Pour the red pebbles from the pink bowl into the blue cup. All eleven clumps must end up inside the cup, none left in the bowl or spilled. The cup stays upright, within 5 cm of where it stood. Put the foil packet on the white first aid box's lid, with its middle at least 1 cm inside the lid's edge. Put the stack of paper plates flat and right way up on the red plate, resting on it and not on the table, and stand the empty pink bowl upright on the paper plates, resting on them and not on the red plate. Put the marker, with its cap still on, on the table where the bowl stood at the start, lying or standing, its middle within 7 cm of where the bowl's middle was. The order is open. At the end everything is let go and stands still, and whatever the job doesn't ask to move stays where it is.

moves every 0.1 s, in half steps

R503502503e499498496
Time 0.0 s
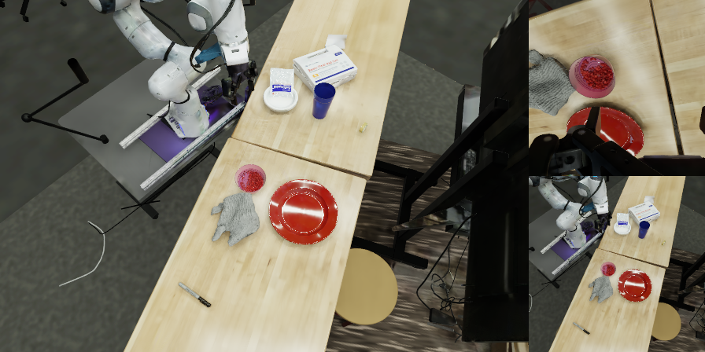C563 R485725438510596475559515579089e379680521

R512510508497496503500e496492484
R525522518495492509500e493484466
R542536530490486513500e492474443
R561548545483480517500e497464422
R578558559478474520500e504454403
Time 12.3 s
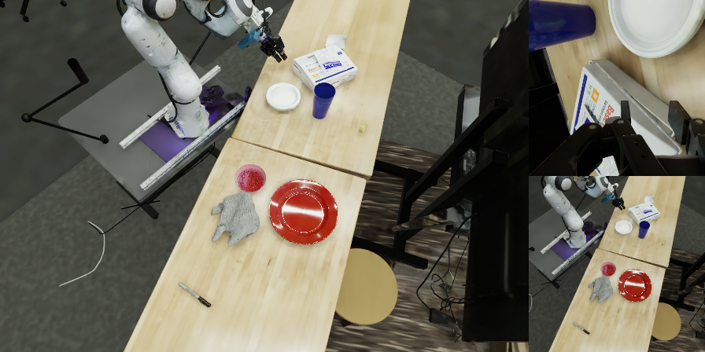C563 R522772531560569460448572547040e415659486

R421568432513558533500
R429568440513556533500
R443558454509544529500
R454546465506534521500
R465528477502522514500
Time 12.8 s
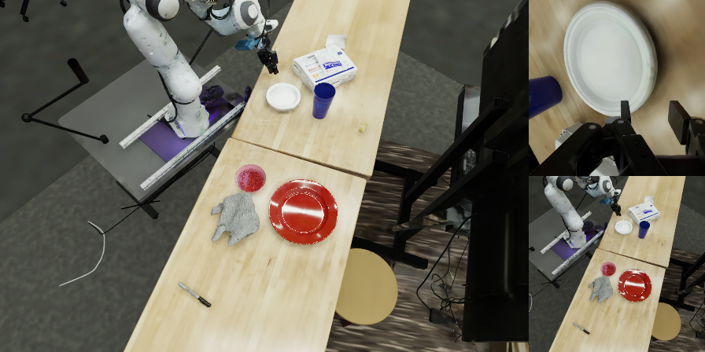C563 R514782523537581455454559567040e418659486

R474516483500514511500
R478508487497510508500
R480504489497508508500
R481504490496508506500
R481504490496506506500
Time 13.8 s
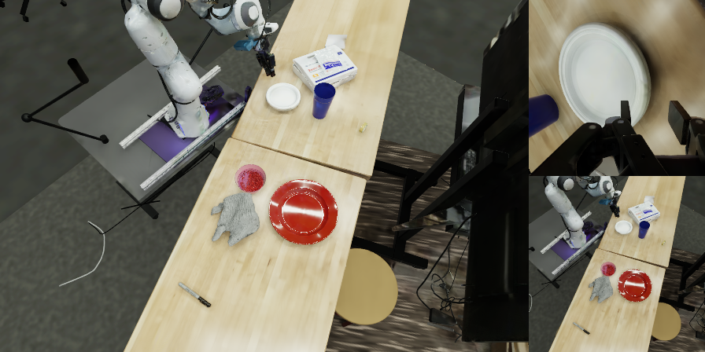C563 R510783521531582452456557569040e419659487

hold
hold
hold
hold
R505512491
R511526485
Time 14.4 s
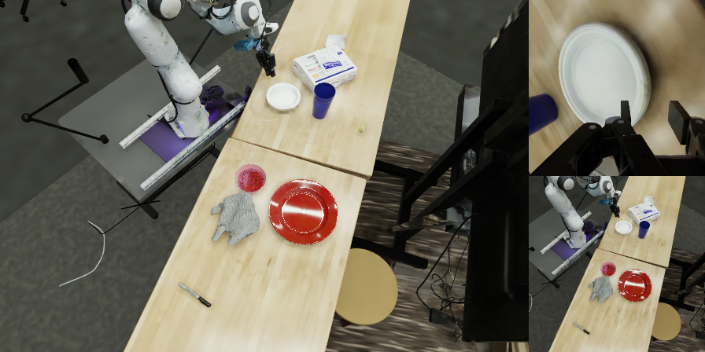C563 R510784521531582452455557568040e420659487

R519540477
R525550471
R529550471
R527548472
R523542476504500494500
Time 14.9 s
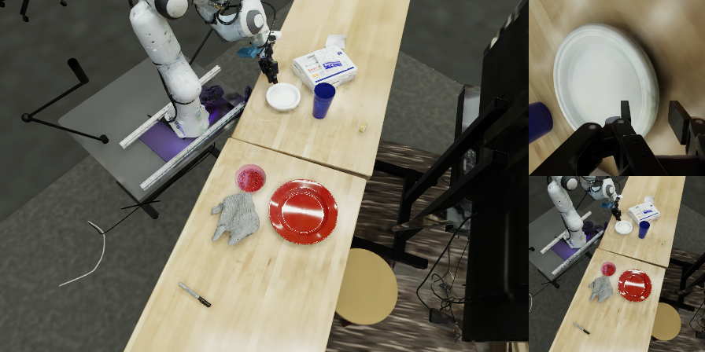C563 R513791516529582450454557568040e425660490

R520538479504500494500
R514532486504498494490
R510528492504498494490
R507526497504498494486
R506524498504498494494
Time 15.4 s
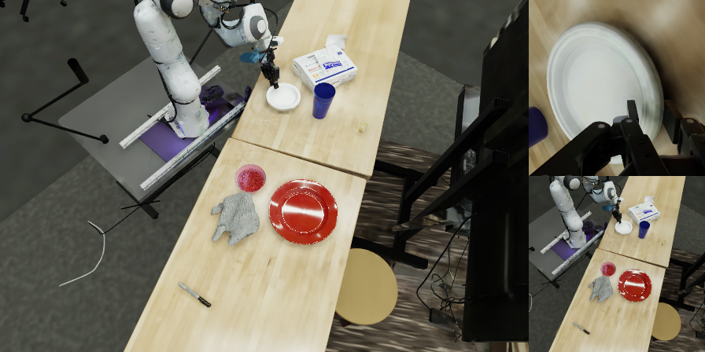C563 R515795514528582450454557568027e429660491

R506520500504498494472
R506514500504498494476
R506510500506498493479
R506508500506498493487
R504484500506498493487
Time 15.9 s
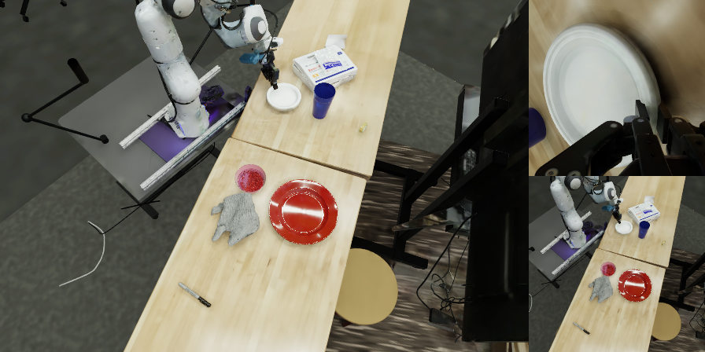C563 R515796514529582450454558568013e429660492

R504462500506498493488
R502428499504498494490
R499396498
R496390495
R492396497
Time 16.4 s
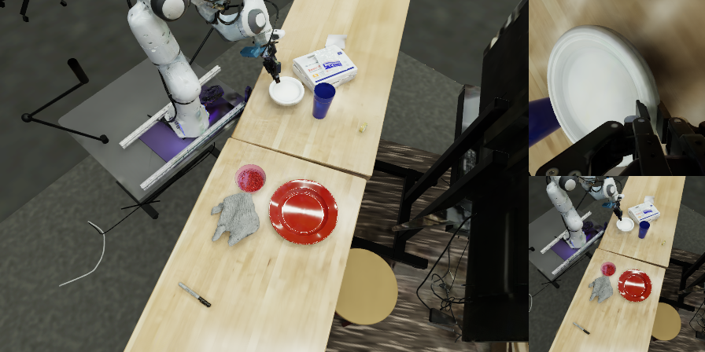C563 R517784514531582451456558569012e423659488

R488430496
R486460497
R486482497
R485492495
R485494495
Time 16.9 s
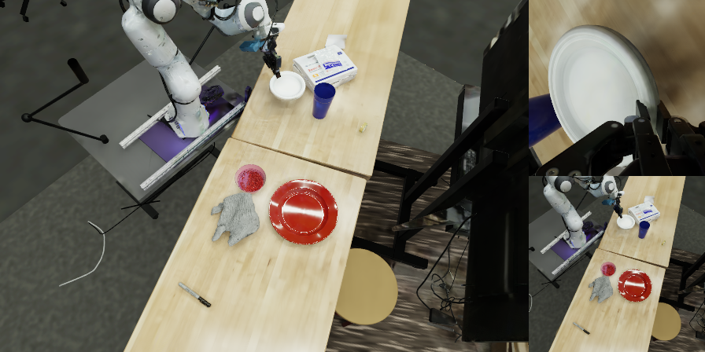C563 R517778514532582452456558569012e417659485

R486494497
R486494497
R490494497
R492494497
R495496498
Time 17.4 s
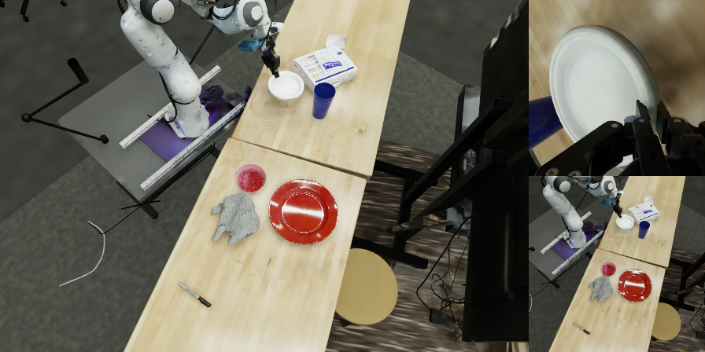C563 R516777514531582452455558568012e416659484

hold
hold
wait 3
R503502480500506500490
R503502460500512500490
R504500412500526500490
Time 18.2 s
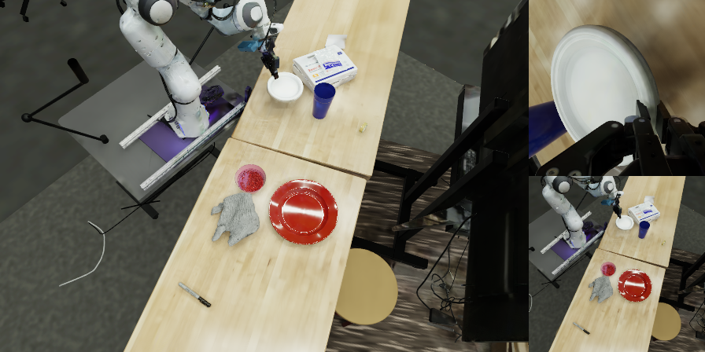C563 R515777511530582450457558569012e415659483

R503498374500536500490
R504496339499546498490
R504494322499550496490
R512494314498552494490
R521492311497552493490
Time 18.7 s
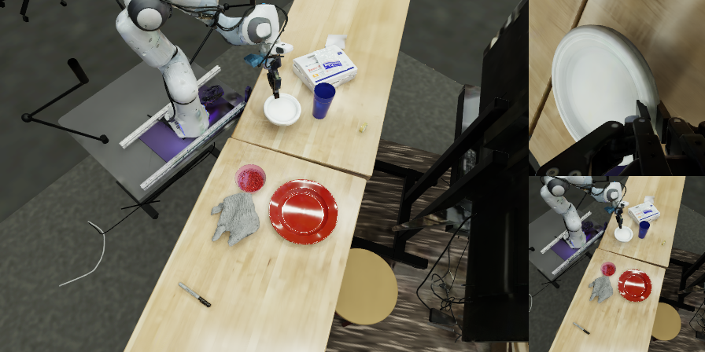C563 R515777481512582444478557579012e414660480

R536494311495550493490
R550492312493548494490
R566494316491546495490
R579498315490544497490
R587506314491540499490
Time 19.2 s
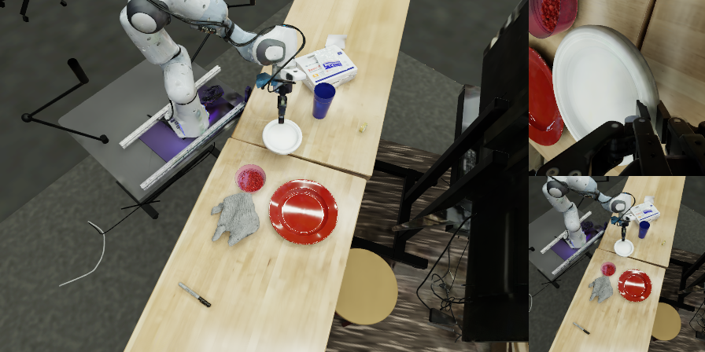C563 R519775451498582443502557582012e418660479

R592510310489536500490
R595516307489532500490
R594520305492528501490
R592524306492526501490
R590526306494524500490
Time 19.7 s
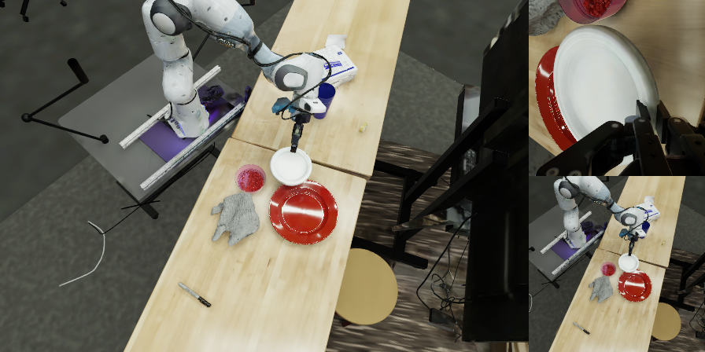C563 R531775414484581443522559578012e441663478

R588528305494522500490
R590528305494522500490
R580548330494518502490
R574568356494514502490
R556588404494508502490
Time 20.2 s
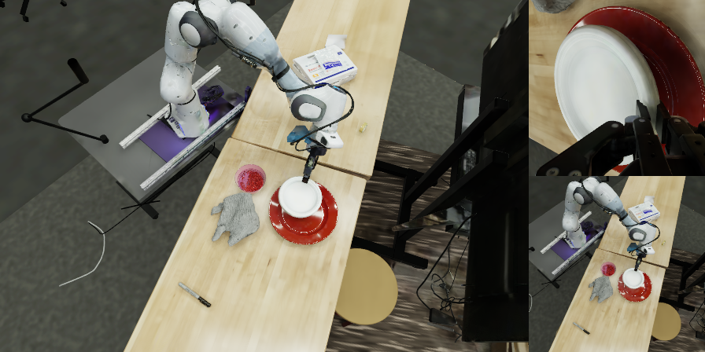C563 R540780385476580445532560574012e462672473

R543598442
R533586465
R527570476
R522544478496502495490
R520526479496502495490
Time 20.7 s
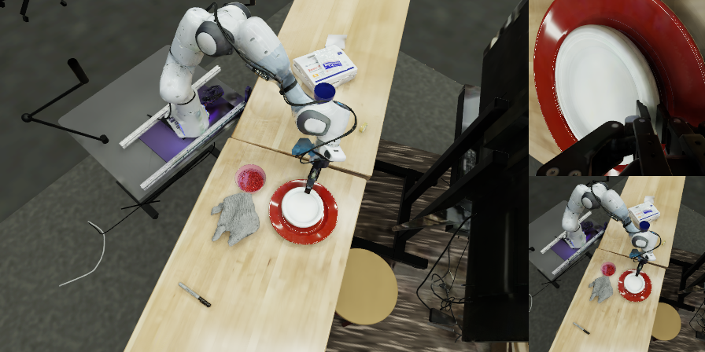C563 R543792382474579445530561573012e472680471

R517516478498502494490
R515512479498502494490
R513514480498502494490
R514514481
R511514485
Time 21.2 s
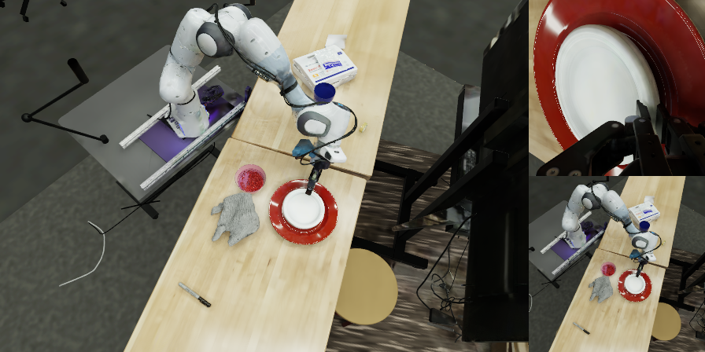C563 R544792381475579445532561573011e472680470

R509514490
R507512495
R504510499
R502508499
R500506500
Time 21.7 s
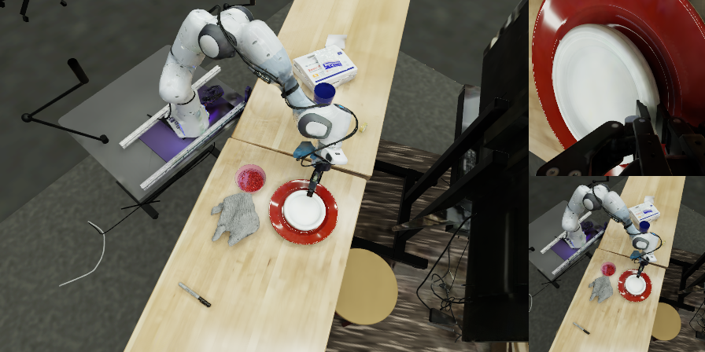C563 R545793379475579444533561572012e473681470

R499506503
R499506503
R499506503500498500514
R499506503500498500512
R503488514500498500512
R506464526
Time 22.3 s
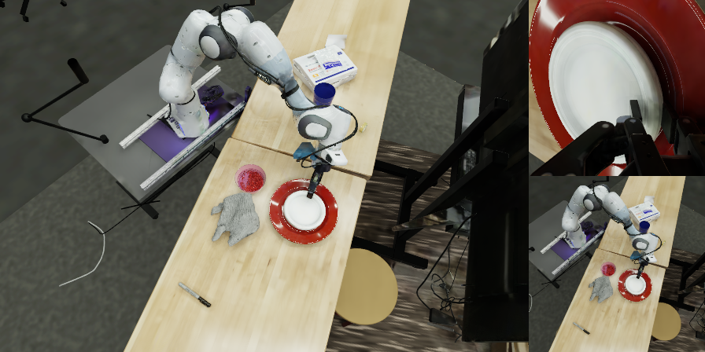C563 R546794379476579444533561572024e474682469

R497438551505504502500
R486414572510510504500
R435416584528522510500
R389424588542532513500
R354438582553538515505
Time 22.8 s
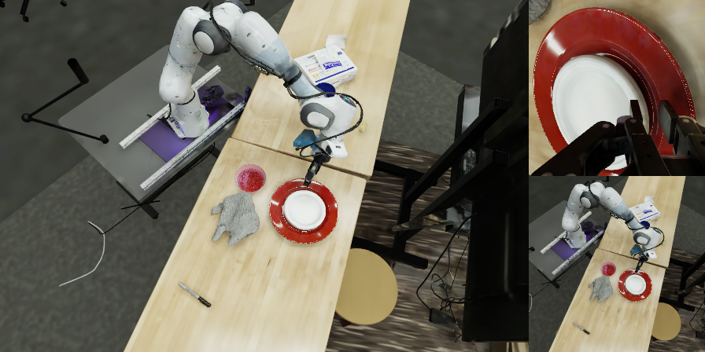C563 R542787388469583454539555574023e470678471

R334448582558542516505
R329454584562542516506
R329458588562542516500
R347460587556538512500
R363462583551534510500
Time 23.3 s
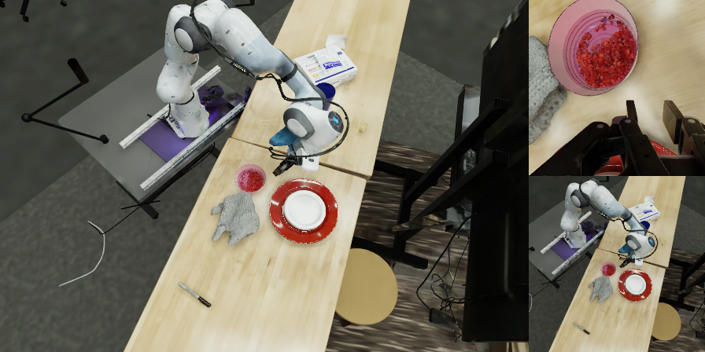C563 R512781400452588501559531574031e459672467

R393466571540524508500
R417468561532516504500
R447472549520508503500
R464476540513502501500
R475476534509500501500
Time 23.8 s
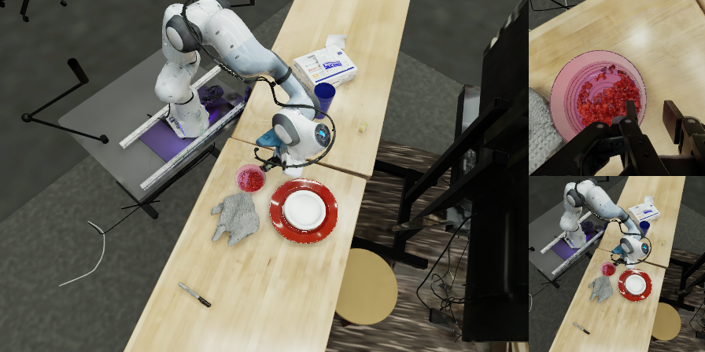C563 R502780405451585517566523572031e455670465

R478476532509500501500
R480476530509500501500
R480476530509498501500
R484478524506498500500
R490484517
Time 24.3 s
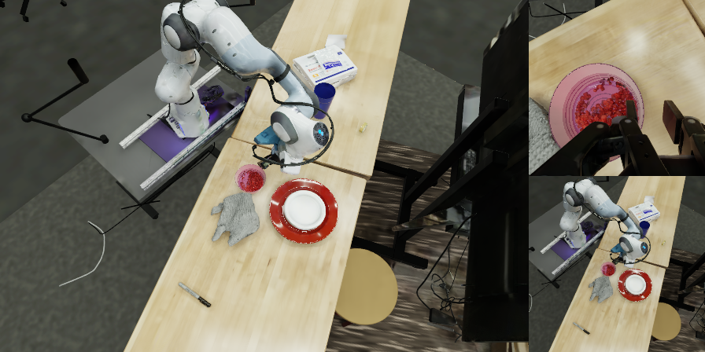C563 R500778408450585520565521573031e453669466

R493492509
R497500503
R499504498
R501506497
R503504497
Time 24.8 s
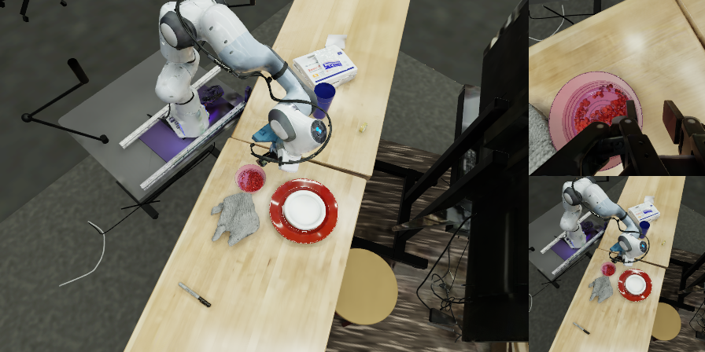C563 R499777409451584521565520573031e451668467

R504504494
R504504494
R504504494
R504504494
R504504494
R504502494
R504502494
R506500493
R507500495
R505500496
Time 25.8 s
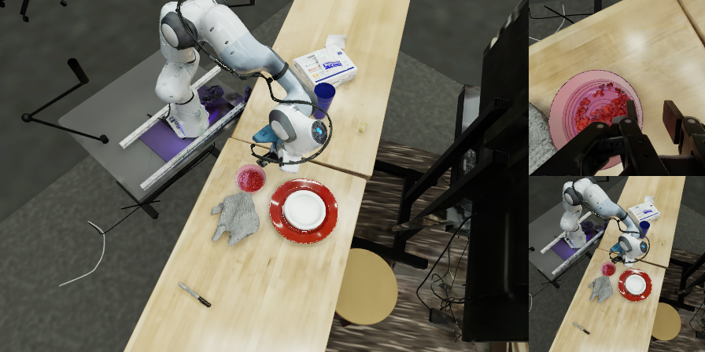C563 R499777409450584521565521573031e452668466

hold
hold
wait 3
R497520497
R494540496
R491558493
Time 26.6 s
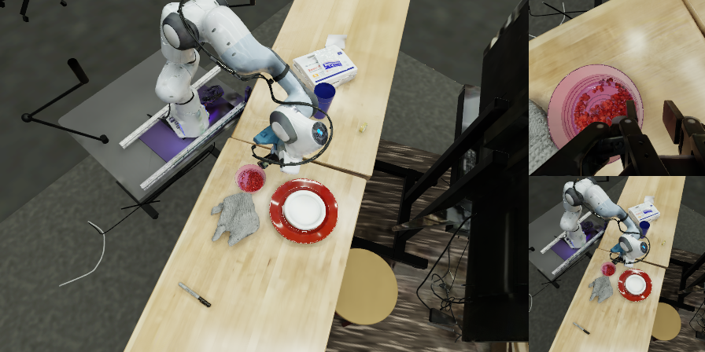C563 R500778408451585520565521573031e453669466

R485570495
R483568496
R484562498
R486540502
R489520504
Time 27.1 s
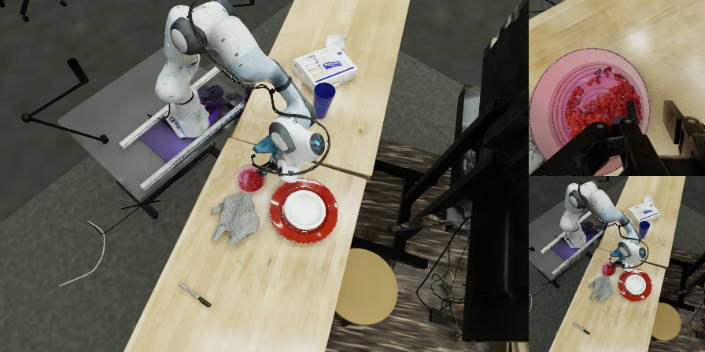C563 R498790406450584520565522573031e458672464

R491506506501500497470
R492500507501500497470
R492500507501500497473
R492498507501500497483
R492498507501500497493
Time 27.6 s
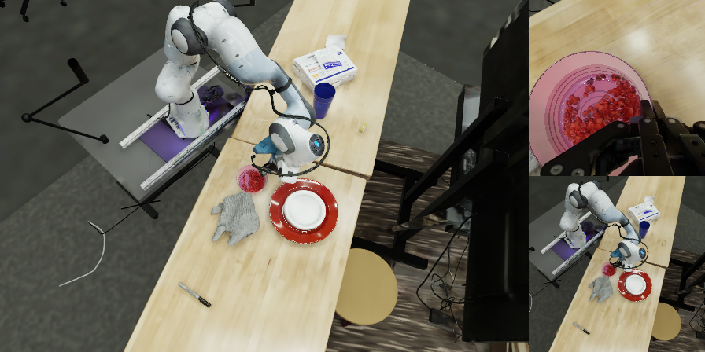C563 R498791406450584520565522573004e458672464

R492498507
R492482507
R494468507
R498446505
R499428503
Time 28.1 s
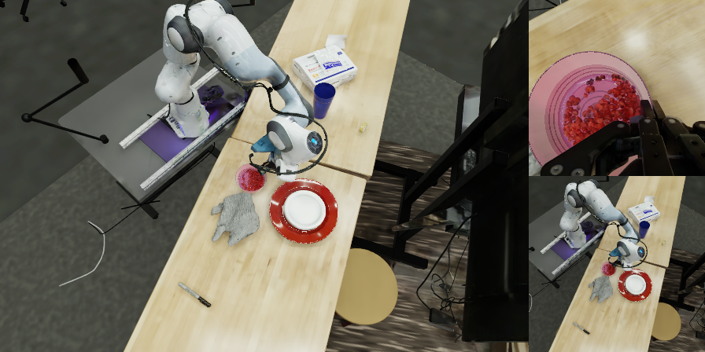C563 R498788406452585520566520573004e455670465

R497424503
R497428499
R498448494
R497466493499498507496
R496478491497498510496
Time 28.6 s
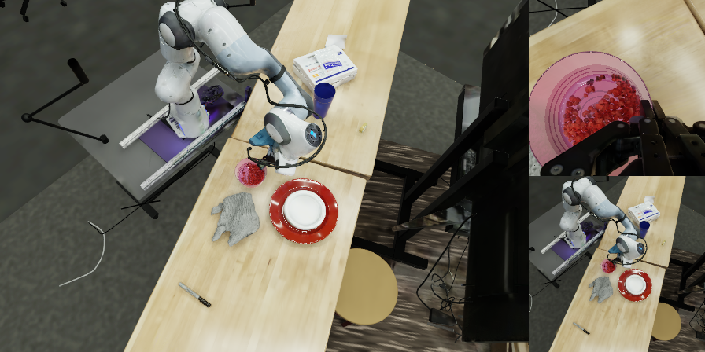C563 R498780408454586522567517572004e450668466

R496484489497498510496
R496484489497498510496
R497484488497498510496
R500488489497498508496
R503492490498498505496
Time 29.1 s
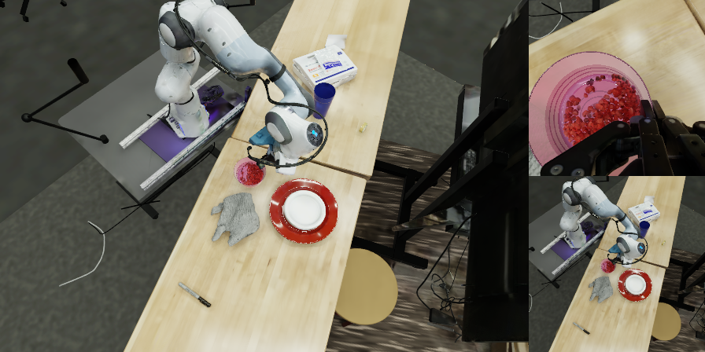C563 R497778407452585521566519573004e451668466

R504500494
R503504497
R502504499
hold
hold
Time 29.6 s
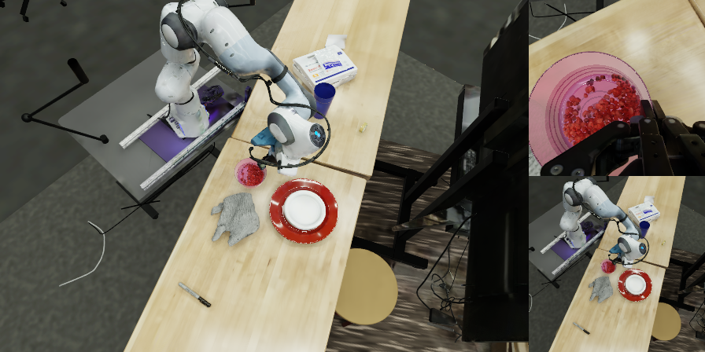C563 R497778406450584520565521573004e452668466

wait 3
R507490517501496497496
R515480533505488496496
R532458565510474492496
R546438594514462486496
R558420619519450482496
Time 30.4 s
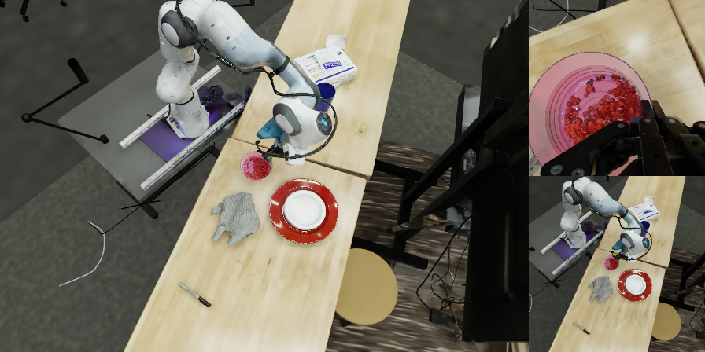C563 R502775413450584518558518579004e451667468

R562410633522442478496
R562408639523438478496
R560410640525436477496
R560412640527436476496
R563414641529436475496
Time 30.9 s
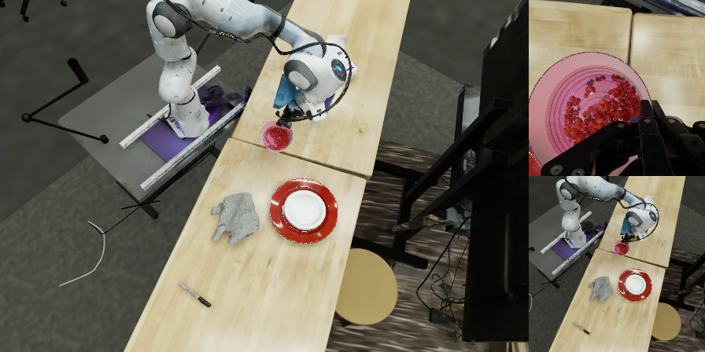C563 R517756440454589509521501598004e442663476

R566414642530438477496
R567414641530438477496
R569414640530438479496
R572414641530438479496
R576422642530438479496
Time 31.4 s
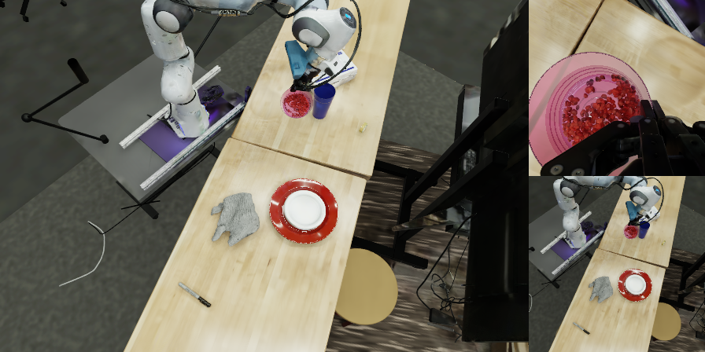C563 R530740467463593505480486597004e439662481

R581428644530436479496
R586452649530434479496
R591476651531432481496
R585510643528438484496
R583538632526444485496
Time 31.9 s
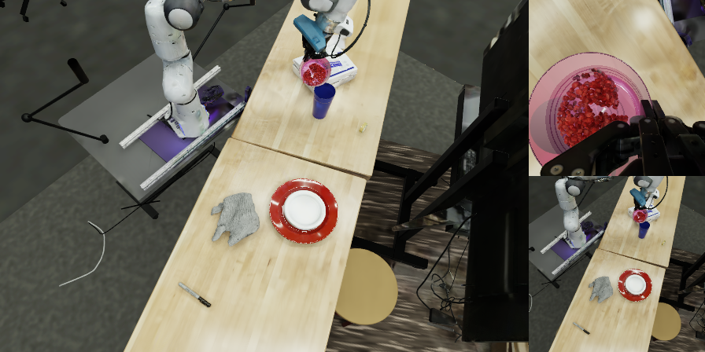C563 R542733494471596506442478578004e443663485

R571544601523456487496
R558540576519468488496
R542522546515480490496
R529508525512490493496
R523500514510494494496
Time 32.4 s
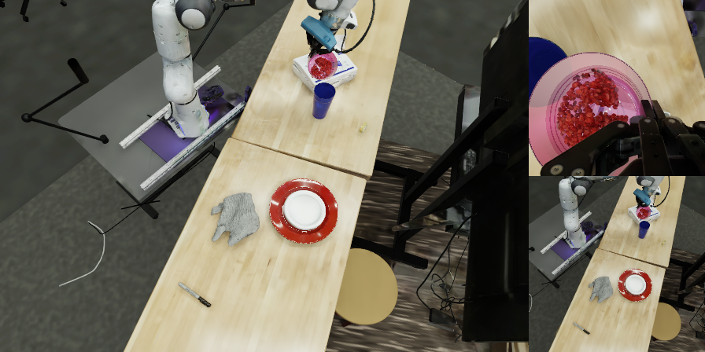C563 R548739504473596506429476566004e449665488

R520496513510496494496
R519498514510496494496
R518500512510498494496
R514502509507498495496
R510502504
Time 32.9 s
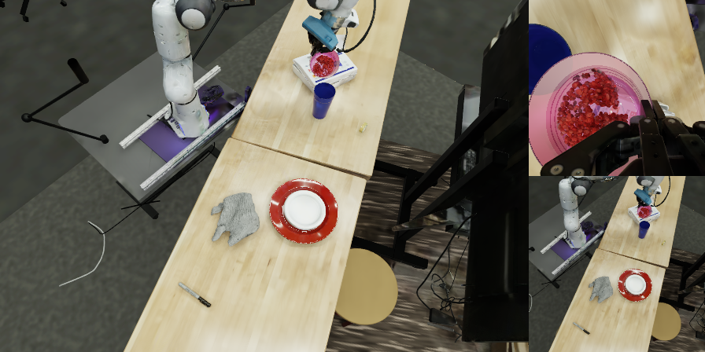C563 R550738506475596509427475564004e449665487

R505502502
hold
hold
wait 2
R500500496509502501496
R503502492515502500496
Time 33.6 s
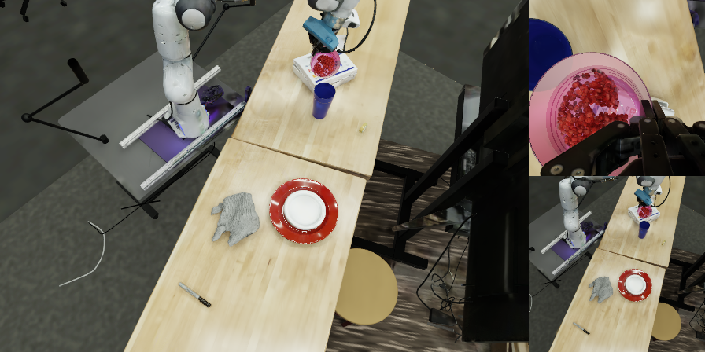C563 R551738506475596512427474564004e449665487

R504502483526502500496
R504502477533500502496
R501502471539500501496
R498502468545500504496
R494498468547500505496
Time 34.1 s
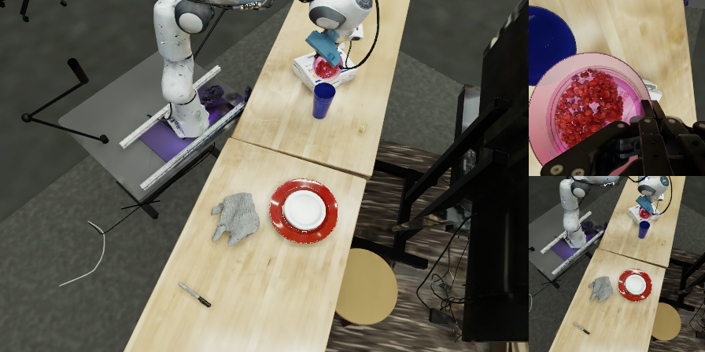C563 R553738502476591534428460556004e451666483

R490496470550498506496
R488494475543498506496
R489492478539498506496
R489492483535496506496
R491490484530496505496
